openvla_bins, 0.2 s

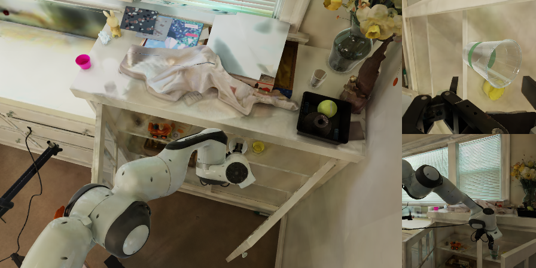R 151 100 1197, 12 -6 99, 20 -98 -8, 78. Camera 887, 0 -45 -89

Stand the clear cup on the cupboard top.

129 128 134 128 128 128 121
